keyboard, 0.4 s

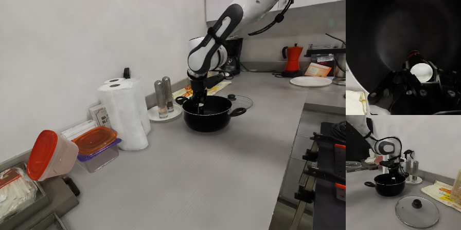R 94 372 792, 0 100 -1, -63 0 -78, 41. Camera 437, -5 44 90, 99 12 0

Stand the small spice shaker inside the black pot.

> d1 x40
